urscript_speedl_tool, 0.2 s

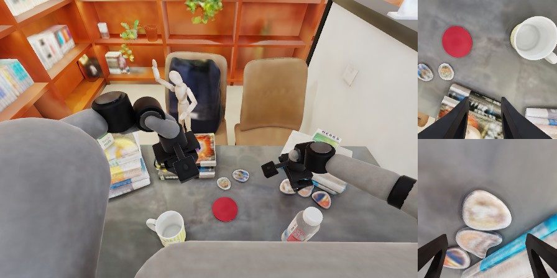R 296 620 401, 14 99 2, -13 -1 99, 79. L -60 443 312, 17 98 -11, -91 11 -40, 32. Base. Camera 674, 0 72 69, 100 -1 0

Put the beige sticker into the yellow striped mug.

speedl(in_tool([-0.002, 0.001, 0.000, 0.00, 0.00, 0.00]), a=5) # right
rq_move(30) # right
speedl(in_tool([-0.003, 0.000, 0.000, 0.01, -0.01, -0.01]), a=5) # left
rq_move(163) # left
set_base([0.000, 0.000, 0.00])
